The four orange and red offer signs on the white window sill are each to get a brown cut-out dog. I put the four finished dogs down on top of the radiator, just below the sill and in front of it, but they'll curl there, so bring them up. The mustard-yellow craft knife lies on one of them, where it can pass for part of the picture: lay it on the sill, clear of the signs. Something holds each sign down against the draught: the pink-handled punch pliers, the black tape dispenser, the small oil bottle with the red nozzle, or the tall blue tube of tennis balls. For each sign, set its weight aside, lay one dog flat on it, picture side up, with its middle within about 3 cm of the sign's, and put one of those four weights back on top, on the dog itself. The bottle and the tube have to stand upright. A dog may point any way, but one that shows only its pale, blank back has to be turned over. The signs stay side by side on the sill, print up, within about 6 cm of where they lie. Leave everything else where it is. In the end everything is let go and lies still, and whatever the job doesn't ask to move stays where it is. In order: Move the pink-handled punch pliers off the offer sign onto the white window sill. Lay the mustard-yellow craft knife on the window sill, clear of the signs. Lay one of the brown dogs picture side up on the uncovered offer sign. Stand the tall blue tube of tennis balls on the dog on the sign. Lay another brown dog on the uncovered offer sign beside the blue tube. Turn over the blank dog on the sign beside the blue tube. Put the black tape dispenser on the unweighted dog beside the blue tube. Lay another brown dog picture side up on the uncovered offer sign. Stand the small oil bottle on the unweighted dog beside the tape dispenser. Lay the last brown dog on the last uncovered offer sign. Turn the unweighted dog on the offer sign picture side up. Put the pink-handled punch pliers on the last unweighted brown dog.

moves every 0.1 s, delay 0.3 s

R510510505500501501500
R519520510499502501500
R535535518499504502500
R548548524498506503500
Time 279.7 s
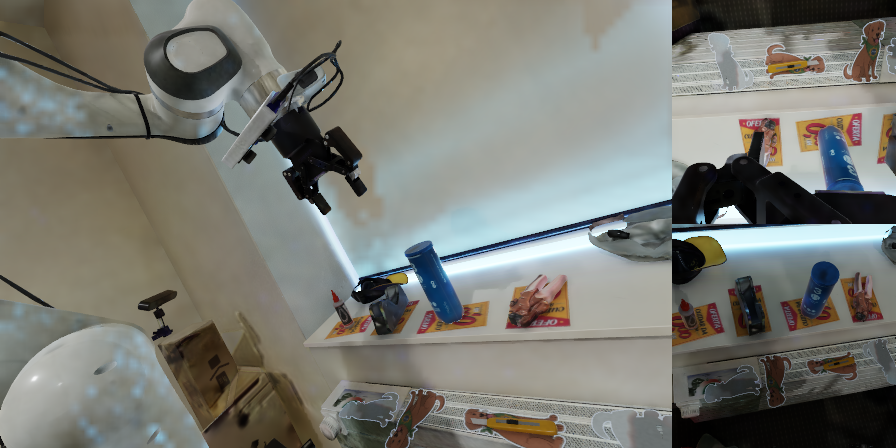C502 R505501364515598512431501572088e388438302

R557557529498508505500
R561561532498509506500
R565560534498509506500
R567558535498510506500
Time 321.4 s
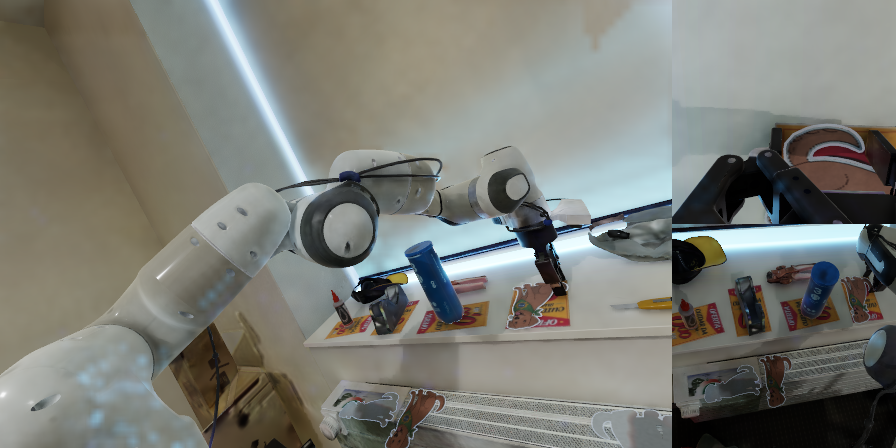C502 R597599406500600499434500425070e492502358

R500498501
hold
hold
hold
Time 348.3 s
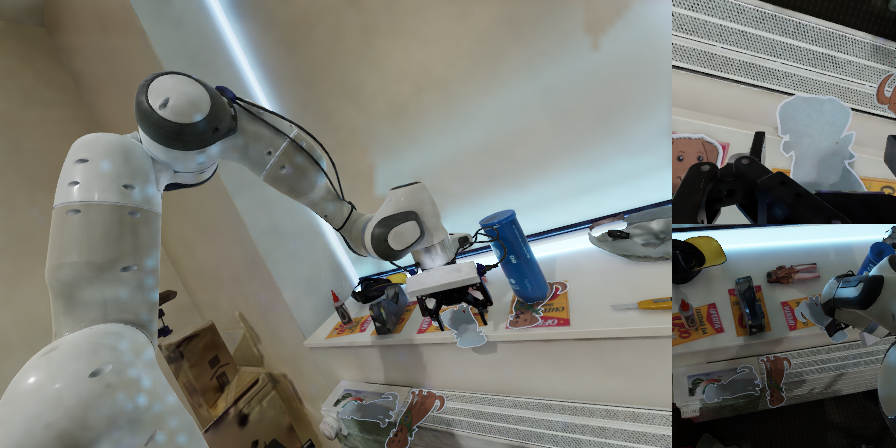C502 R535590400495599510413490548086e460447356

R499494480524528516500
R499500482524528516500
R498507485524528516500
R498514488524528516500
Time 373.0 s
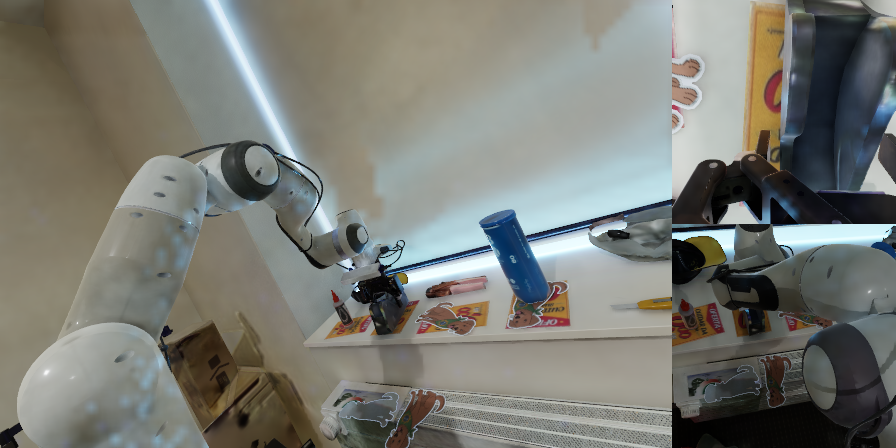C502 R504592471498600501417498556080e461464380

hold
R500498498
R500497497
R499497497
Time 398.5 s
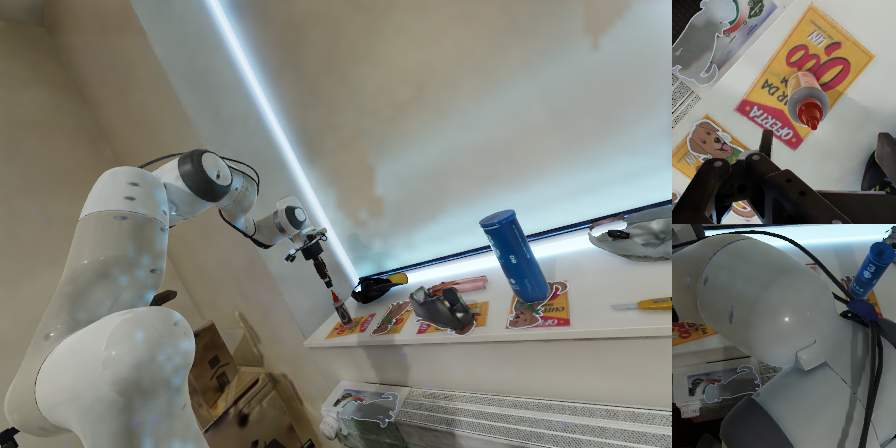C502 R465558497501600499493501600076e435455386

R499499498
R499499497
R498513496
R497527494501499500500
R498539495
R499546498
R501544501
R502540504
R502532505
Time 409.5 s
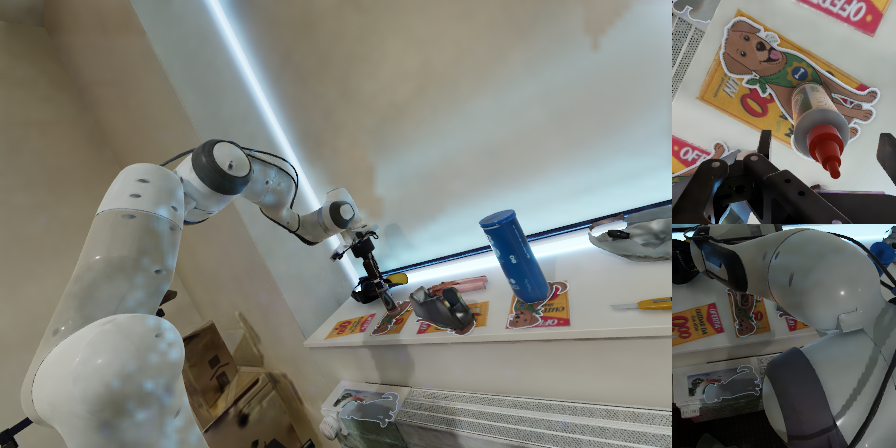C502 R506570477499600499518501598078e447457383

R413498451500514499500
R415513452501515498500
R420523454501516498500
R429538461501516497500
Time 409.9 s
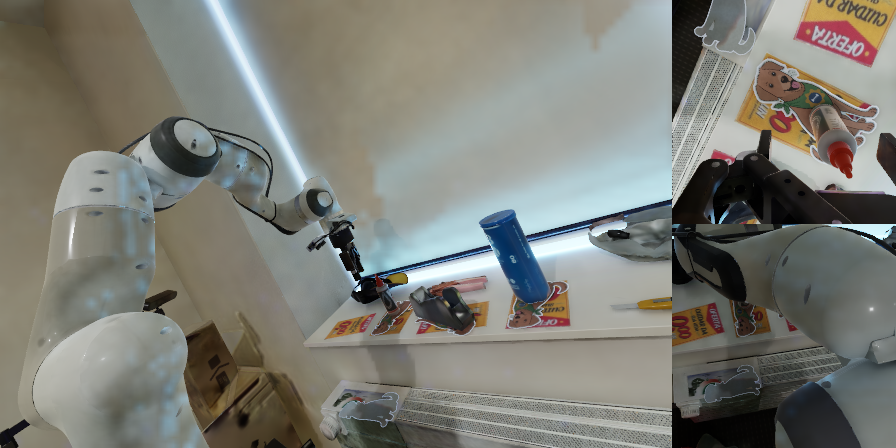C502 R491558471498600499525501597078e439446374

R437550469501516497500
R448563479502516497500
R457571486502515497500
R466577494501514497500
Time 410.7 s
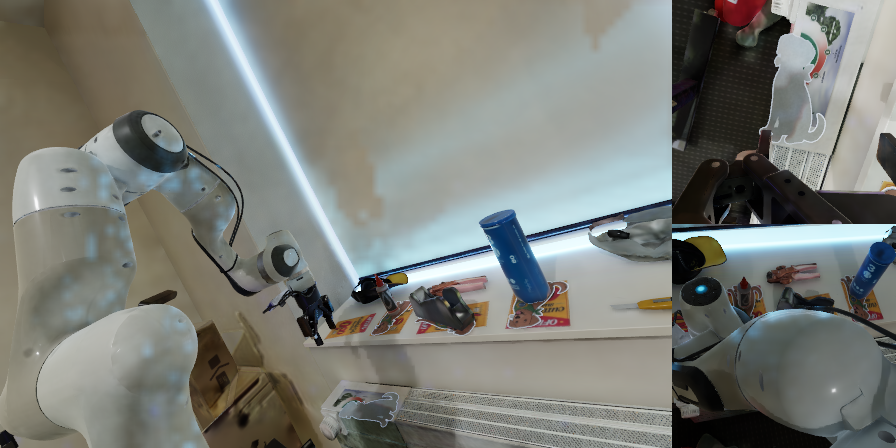C502 R450586453498600499551502586078e428441371

R481588510501512497500
R489576512501510498500
R495565514501508498500
R502542513502505498500
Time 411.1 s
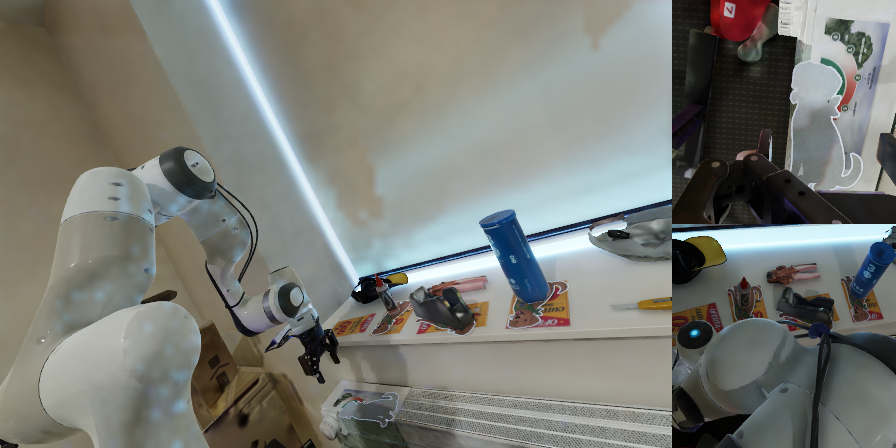C502 R440611451498600499561502579078e428453386

R505522513502504497500
R506507511502503497500
R505499509502503498500
R504498507502502498500
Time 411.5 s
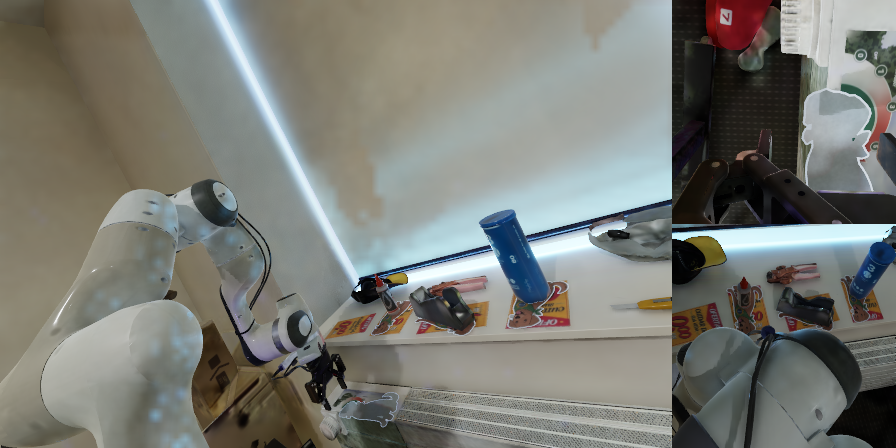C502 R437630452498600498565503576078e427467397

R503499505502502498500
R503499503501502498500
R501500502
hold
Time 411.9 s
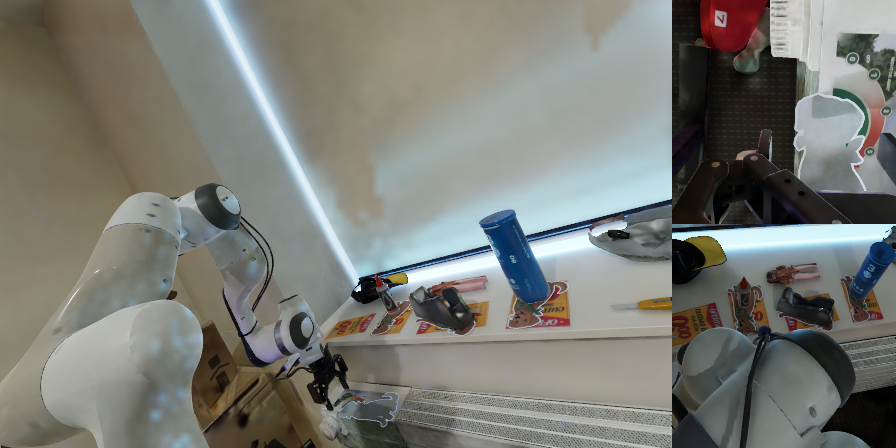C502 R438631454499600499566502575078e427468398

hold
hold
hold
hold
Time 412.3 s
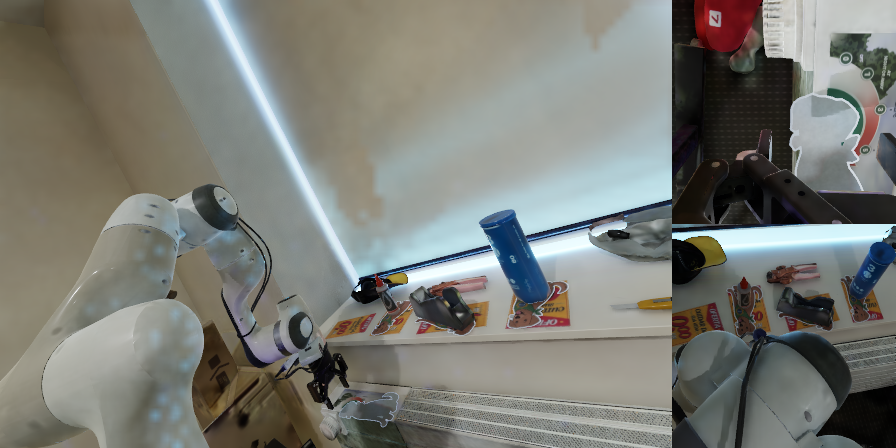C502 R438631454500600499567500574078e426469399

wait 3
R503512502
R505523505
R506530506
R506533506
R504529505
R503523505
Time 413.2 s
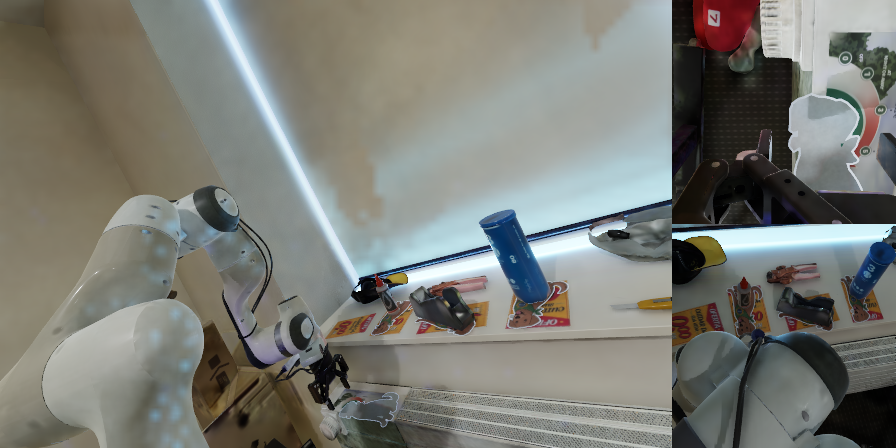C502 R438632455500600499567500574078e426470400

R501516504
R501513504
R501508503
R500505502
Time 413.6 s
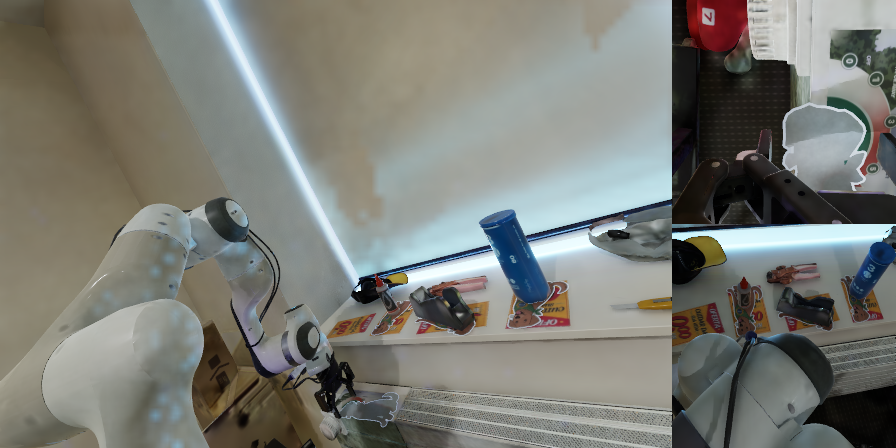C502 R439640455501600499568500574078e426477403

R500503502
R500502501
R500502501
R500502501
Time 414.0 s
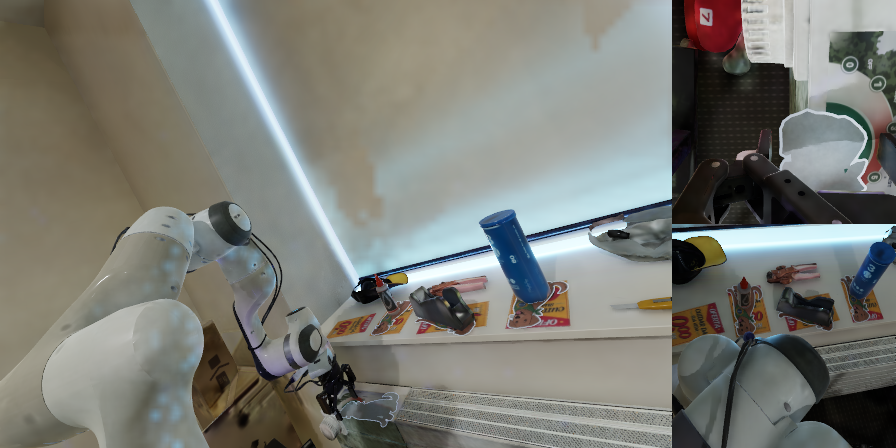C502 R440642456501600499568500573078e427479404

R500502501
R500502501
R499502500
hold
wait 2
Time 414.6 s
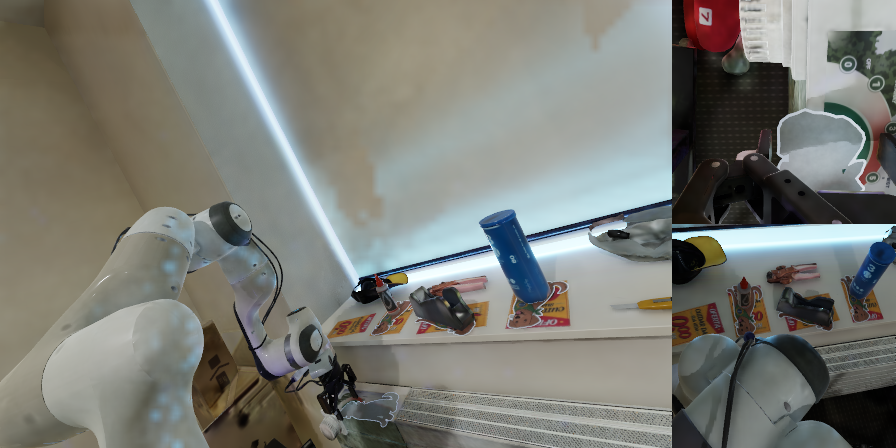C502 R440643456501600499567500574078e427479404

hold
hold
hold
hold
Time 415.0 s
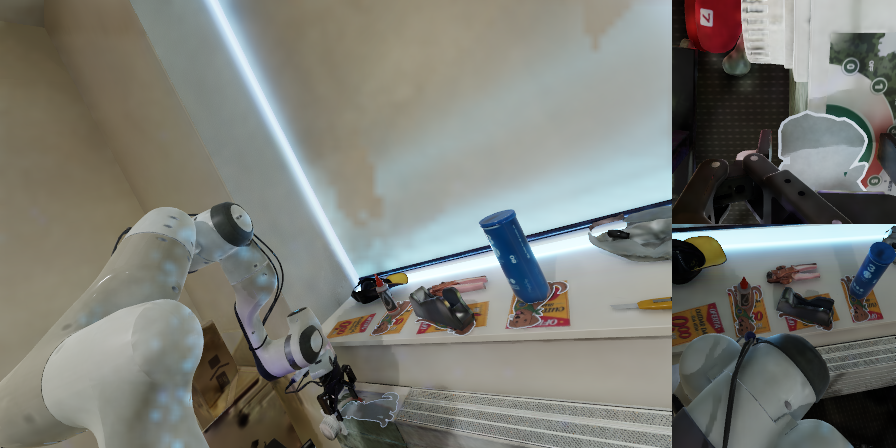C502 R439643456500600500567500574078e427480404

R500499500500500500460
R500499500500500500460
R500499500500500500460
R498502496499500500460
R497502496499500500460
R497502496499500500460
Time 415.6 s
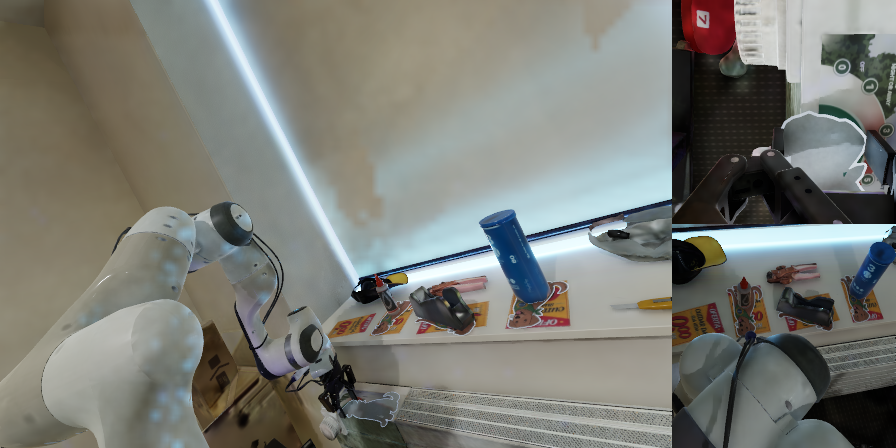C502 R440642457500600501567499574061e427480404

R497502496
R497502496
R497502496
R497502496
R494490492
R490478488
R484458482499494500490
R481439478499489500490
R479422475499483499490
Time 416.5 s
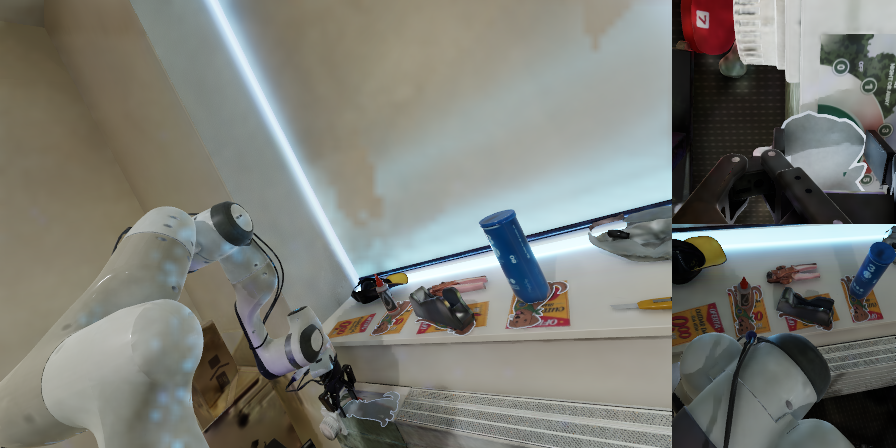C502 R440642457500600501567499574060e427478403

R479413472499480499490
R479410469499478499490
R480411467498477499490
R481413468498476499490
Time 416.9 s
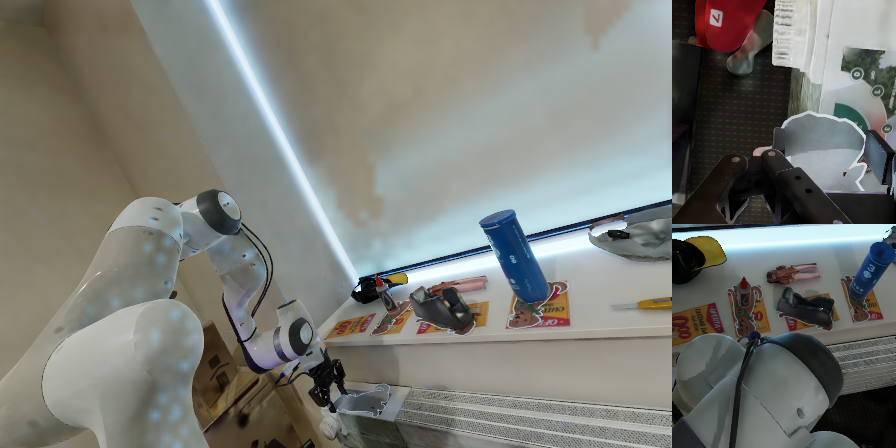C502 R434628454499600501557499582060e424466397

R482414470499475498490
R484416479499473498490
R487417488499470498490
R501438512500471498490
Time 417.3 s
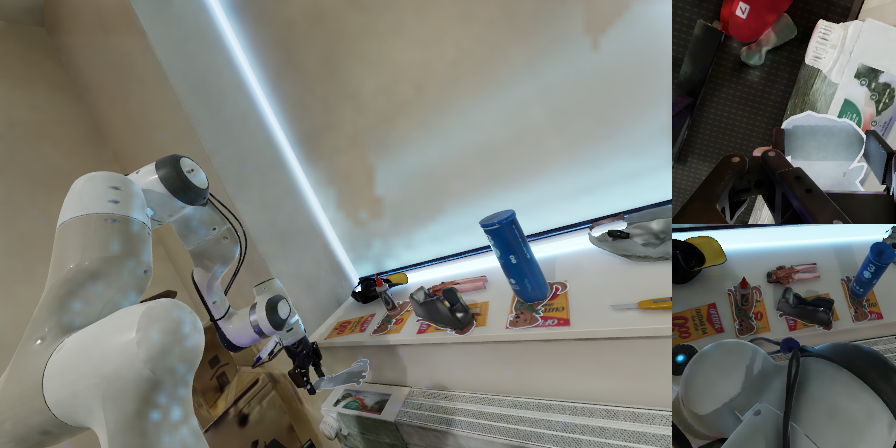C502 R428608449499600501538500592060e422450384

R515458534500473498490
R531479550500475498490
R540494561499476498490
R546503566498477497490
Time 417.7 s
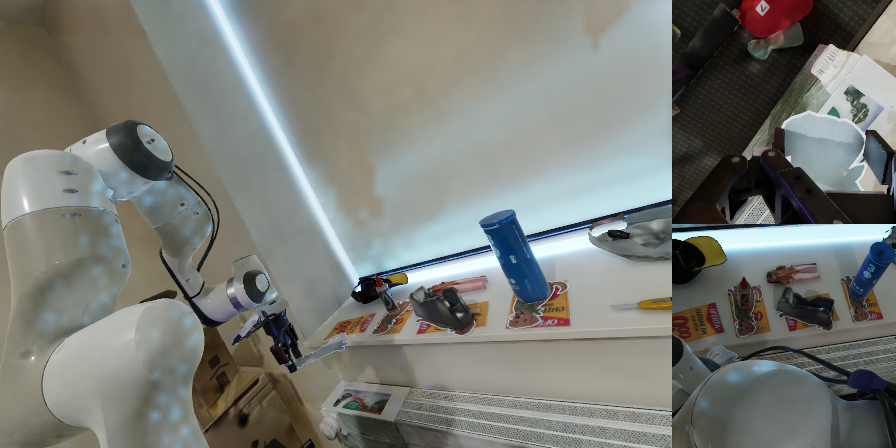C502 R423585451498600501506499600060e420439370

R548508567498477497490
R543515561498480498490
R538520554498482498490
R527526537498488498490
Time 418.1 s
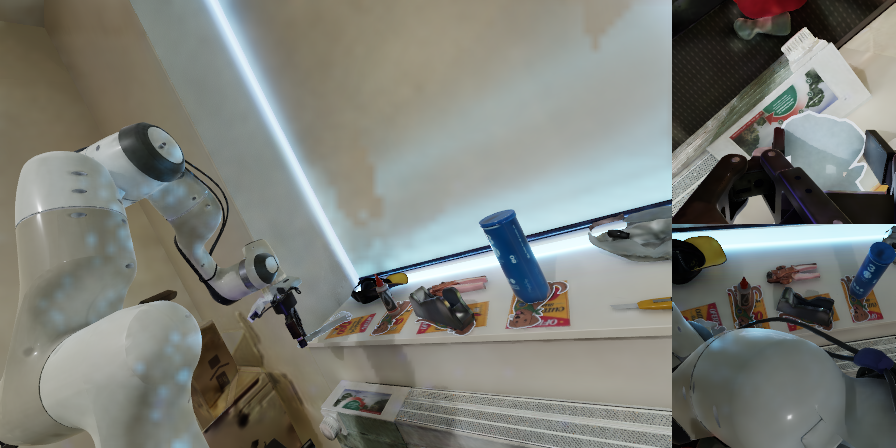C502 R433582465499600502484498599060e423442373

R516530523498493498490
R509526511499497498490
R505519506499498497490
R505511506500499497490
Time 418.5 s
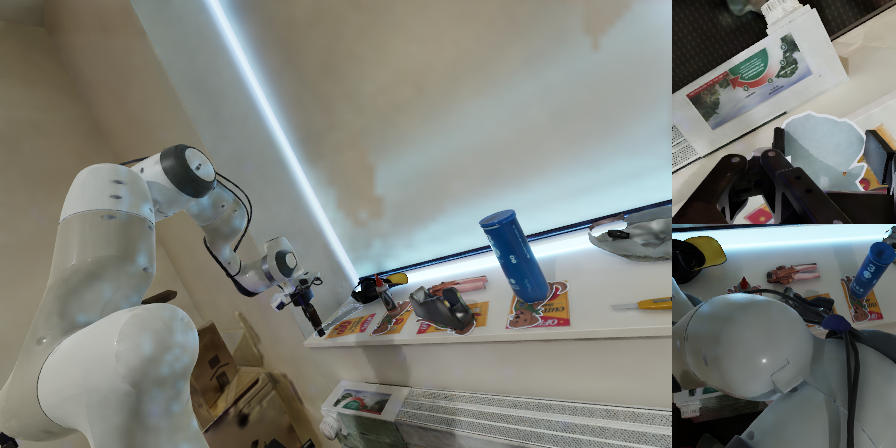C502 R442588479498600501468498595060e429451384

R506507506500499497490
R507506506501499497490
R507508506501499497490
R507510505501499497490
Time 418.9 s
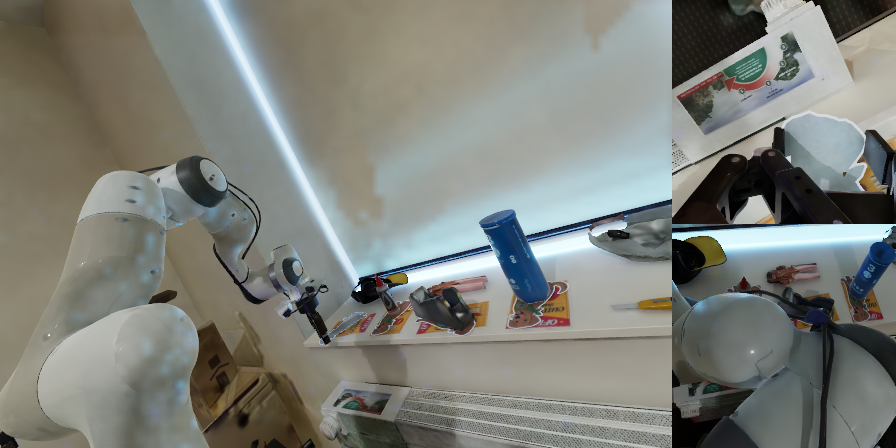C502 R442595480497600499466500594060e430456389

R507511505501499497490
R507508505501499497490
R507504505500499496490
R508500505500499496490
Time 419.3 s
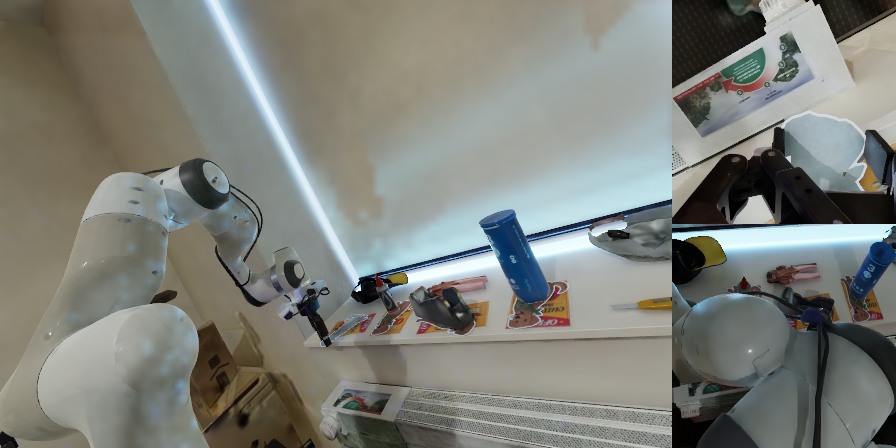C502 R442598480497600499466500594060e431457390

R507500505500500497490
R507499504500500497490
R507499504500500497490
R506500503
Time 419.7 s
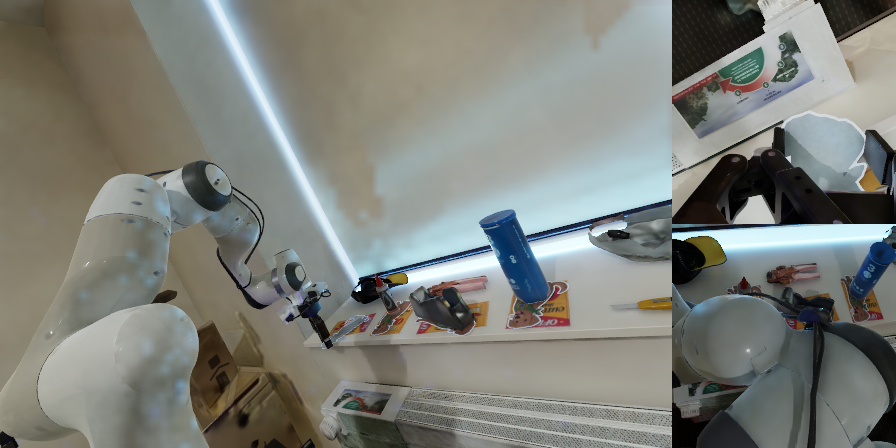C502 R442599480497600500466499594060e431458390

R505500502
R503500500
hold
hold
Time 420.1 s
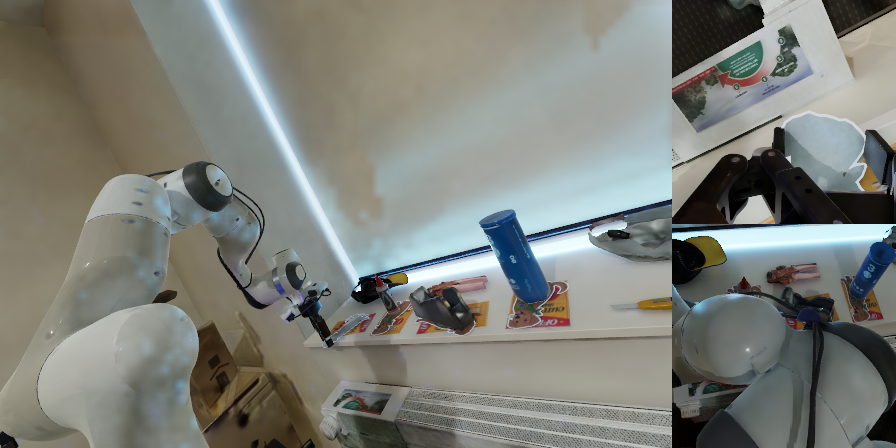C502 R444599481499600500465500594060e431458391

hold
hold
hold
hold
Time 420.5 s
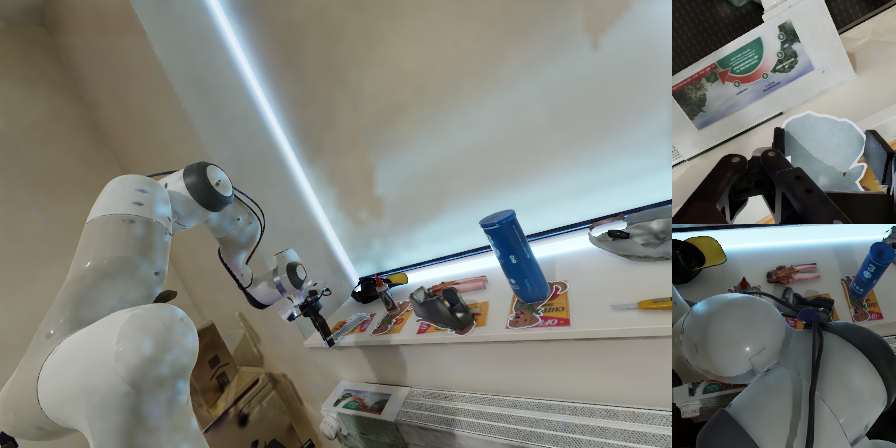C502 R444599481500600500466500594060e431459391

hold
hold
hold
R500499500500500500526
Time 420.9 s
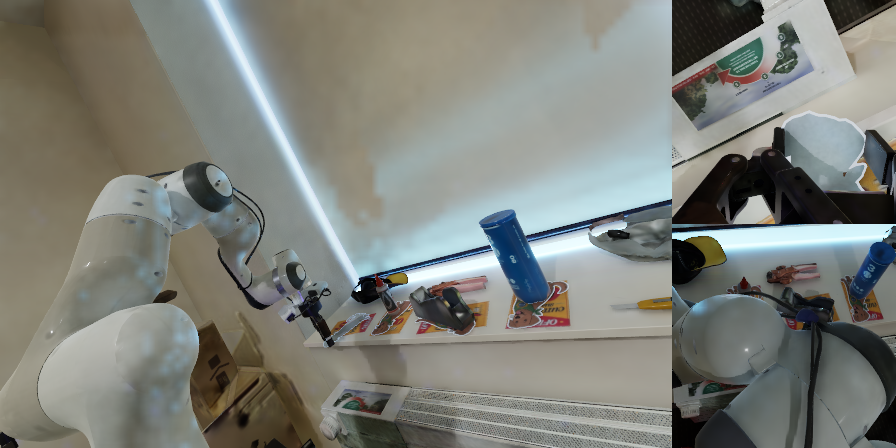C502 R444599481500600500466500594060e431459391

R500499500500500500526
R500499500500500500526
R500499500500500500520
R500499500500500500507
hold
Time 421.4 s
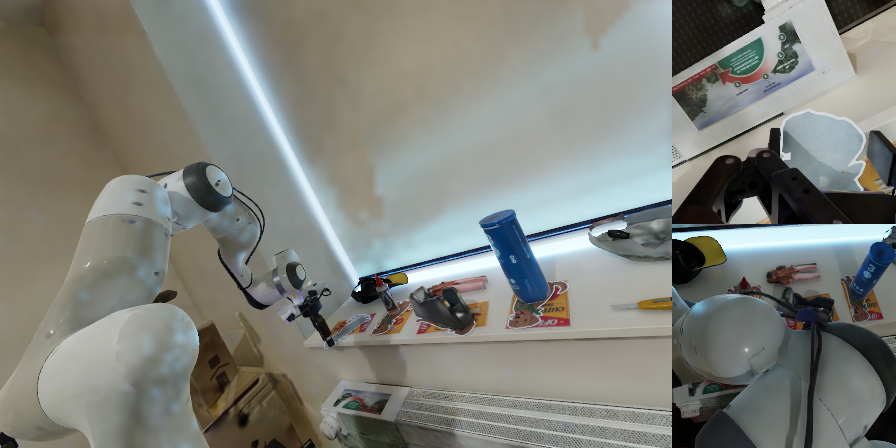C502 R444599481500600500466500594072e431459391

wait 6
R500486499501501500500
R499473499502502499500
R498463498509510497500
R496457494515518495500
R494463488521524494500
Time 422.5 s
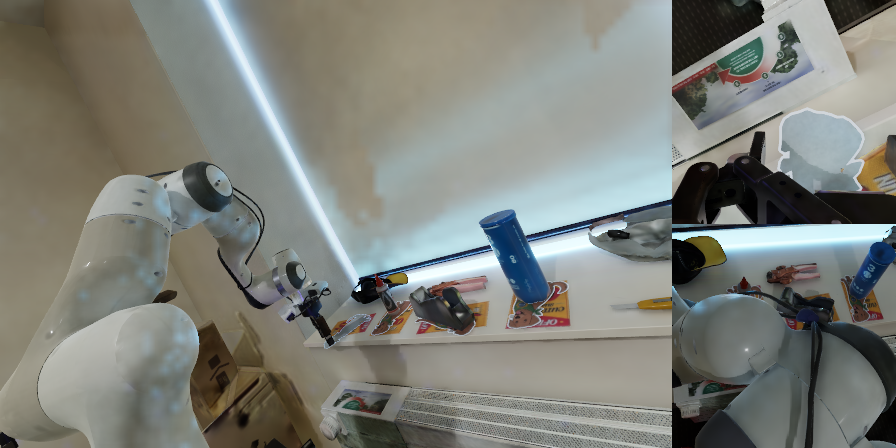C502 R444597482500600501467500594086e430457389

R491470482524527493500
R489479477526528493500
R487486476525527494500
R487491479519520497500
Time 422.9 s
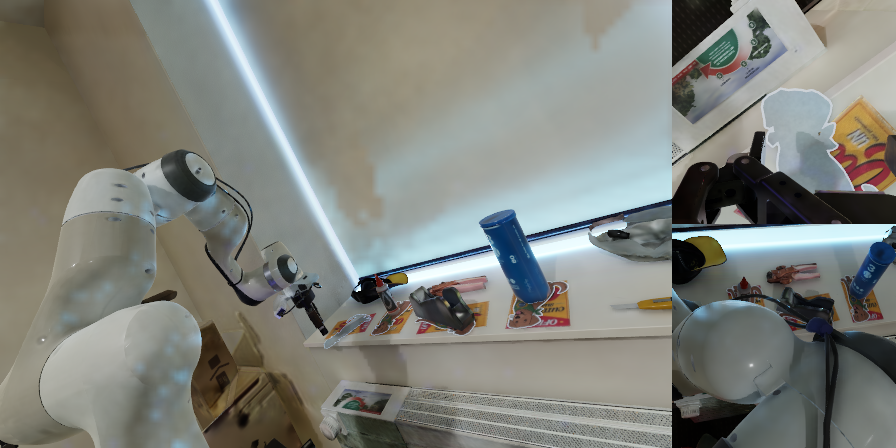C502 R445587484507599515484487598086e425451385

R487496481516518498500
R491496487513513498500
R494498488517517496500
R495505490521522494500
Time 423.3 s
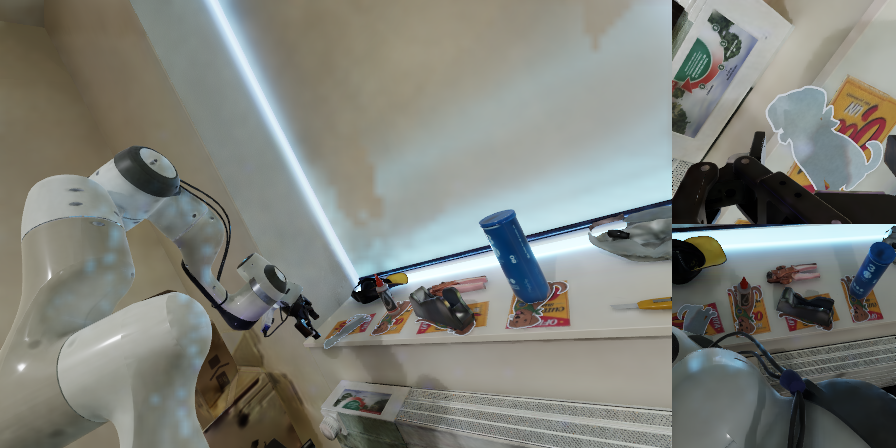C502 R442583479521592533508465593086e410447380

R496511491525526492500
R497517494527528489500
R501519498528528487500
R508521503528527486500
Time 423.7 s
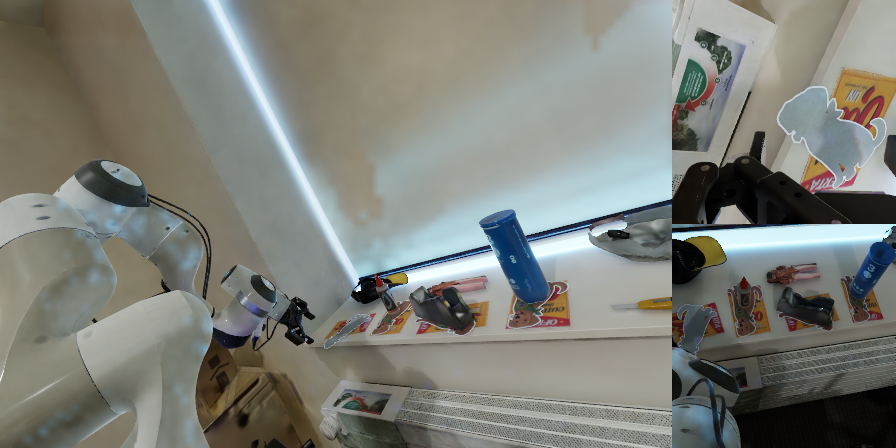C502 R438582474532585542530448580086e388452377

R513521506528526485500
R518524512523519487500
R521528516518513488500
R526524521511507492500
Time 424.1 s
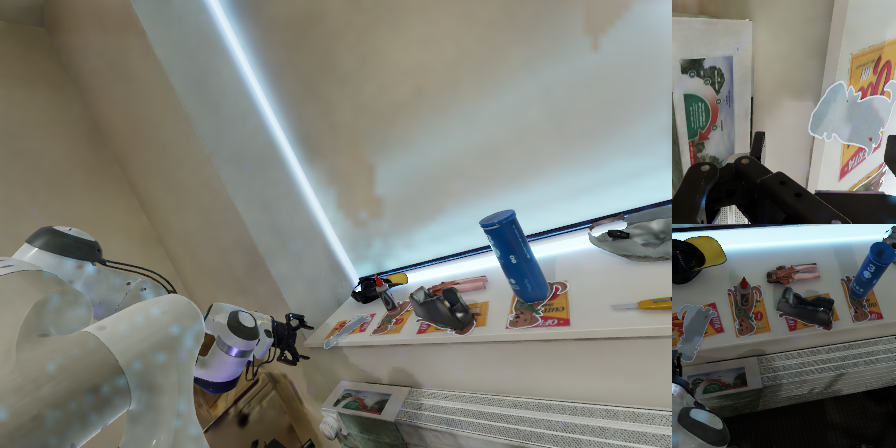C502 R434589470550573547546432557086e361471374

R531520522506503495500
R533510522503501497500
R532504521
R529500520
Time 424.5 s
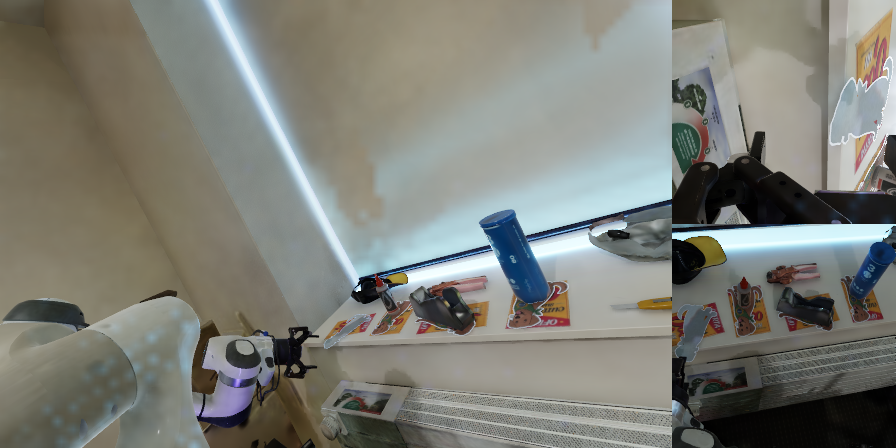C502 R437598473563559550546419538086e346497370

R527498519
R525499518
R525499517
R519500512499497499500
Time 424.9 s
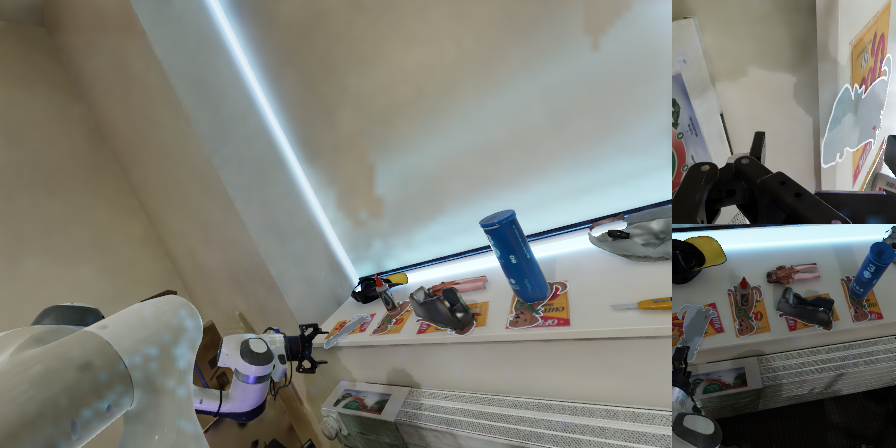C502 R445600478565558549546418534086e350503376

R513500507499497498500
R508501503499497498500
R505501501499497498500
R505501499499497498500
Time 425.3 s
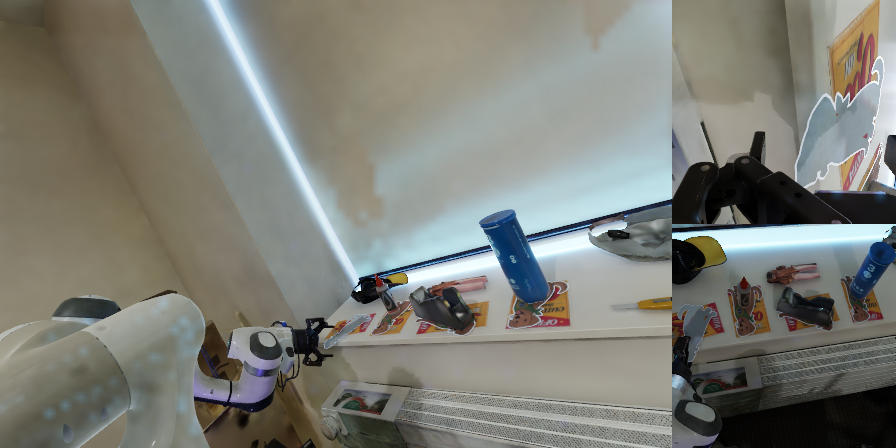C502 R450599483565558549547418533086e354503381

R506501499499497498500
R506501499499497498500
R507500498
R505500498
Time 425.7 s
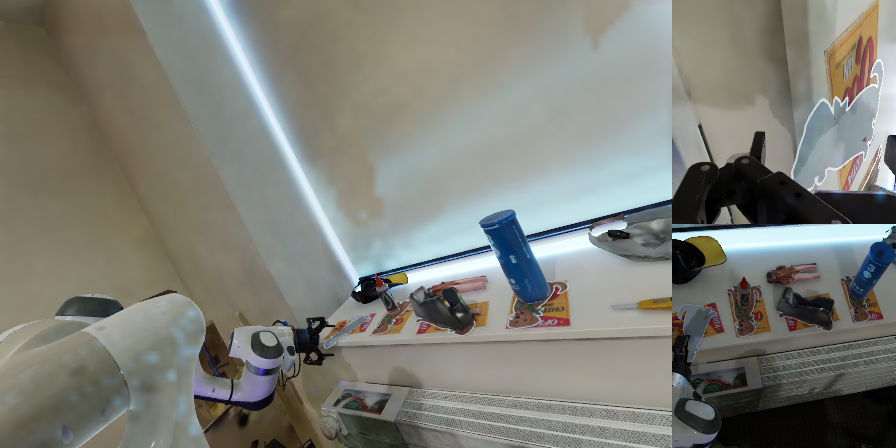C502 R450599484565558550547418534086e354503382

R503499498
hold
R498499499
R498499499
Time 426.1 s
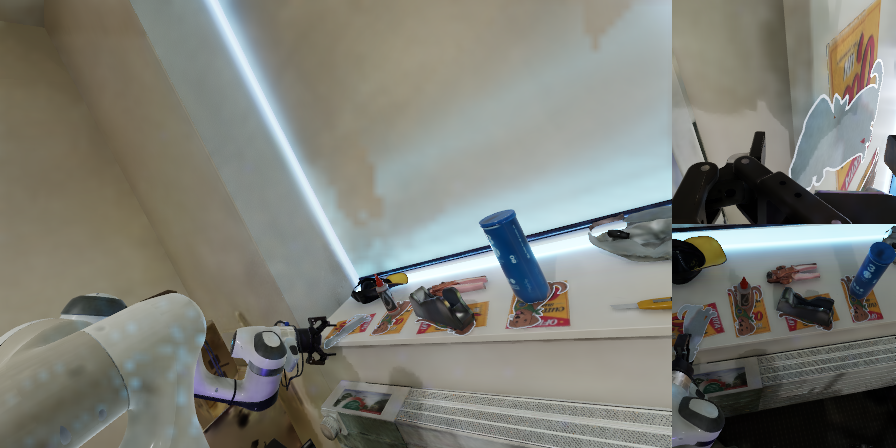C502 R452600484565557551545418536086e355503383

R498499499
R498499499
R498499499
R499499499
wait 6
R502489502
R503479503
R505470505
R506465504499501501500
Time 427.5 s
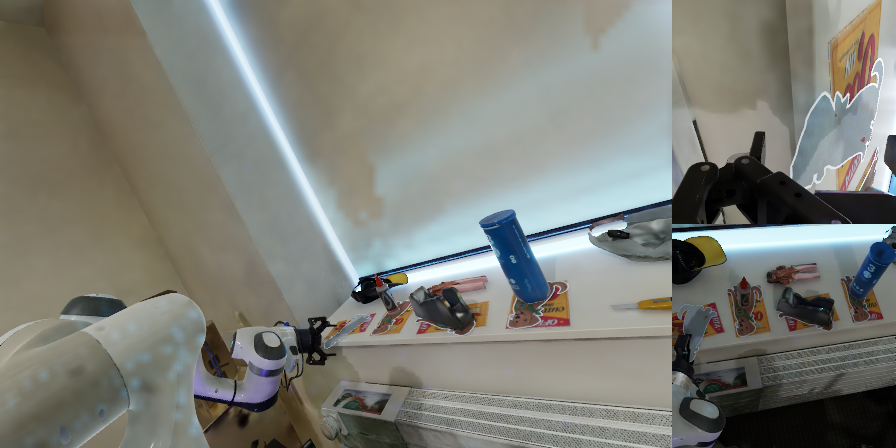C502 R452599484565557551544418536086e355503383

R506464504
R506464504498502503500
R508467505497501503500
R510469507497501503500
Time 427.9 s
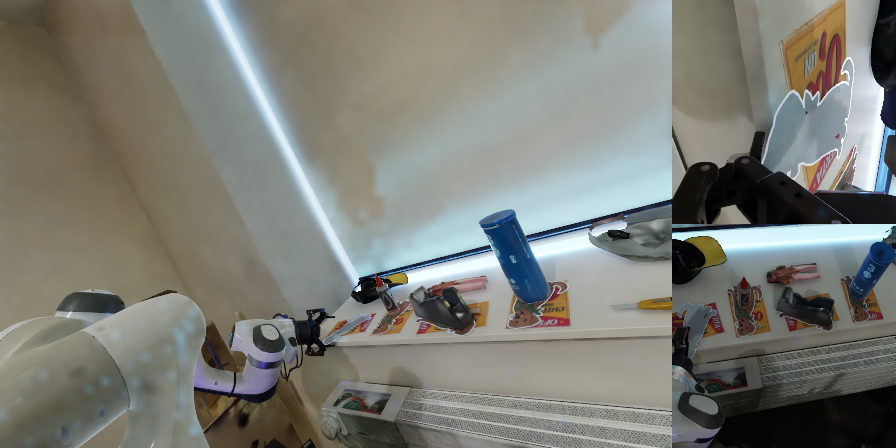C502 R454591486566555552543416534086e355500383

R511471508497501503500
R513473510497501503500
R509482508498500503500
R505491505498500503500
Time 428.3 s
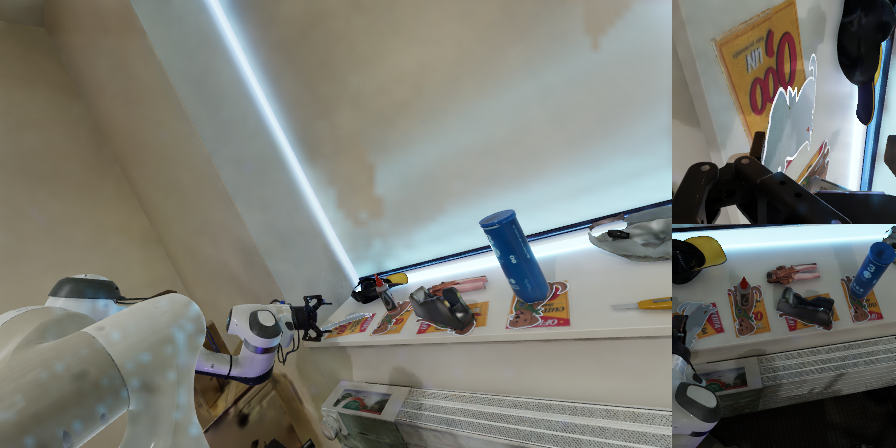C502 R457579488566555551543416534086e358491383

R501498504498500503500
R499501503498500502500
R498502503
R498502503
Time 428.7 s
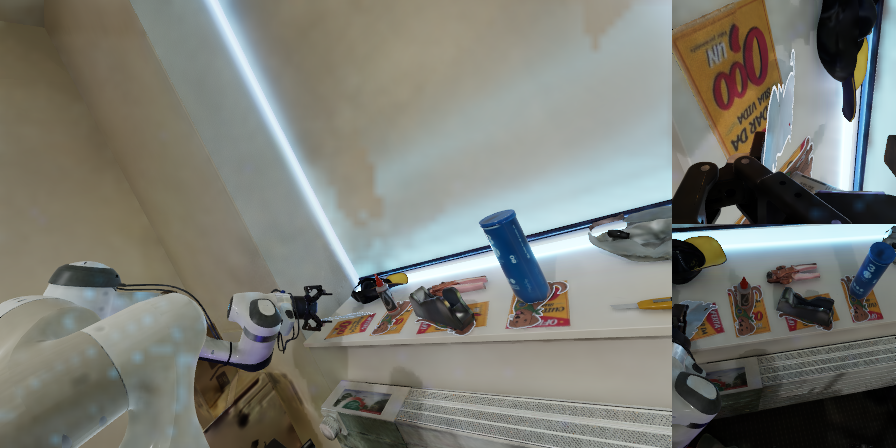C502 R460575489566555551544417533086e360487384

R498501503
R498500504
R499500504
R500500504
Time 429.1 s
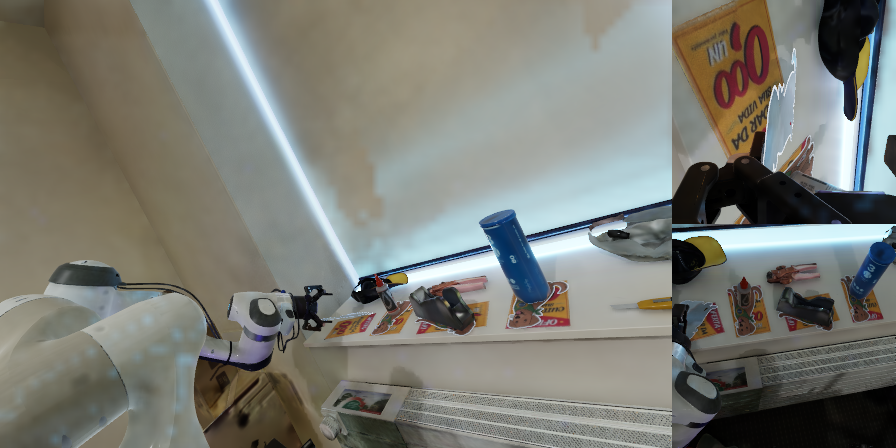C502 R460575489566556550544417534086e360486384

R500501502
hold
R500502500
hold
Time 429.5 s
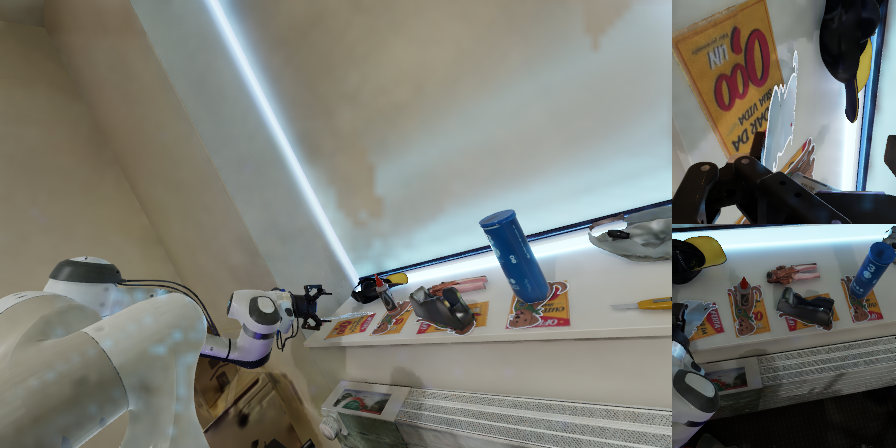C502 R460574490565557550545418535086e361485384

hold
hold
R500499500500500500460
R500499500500500500460
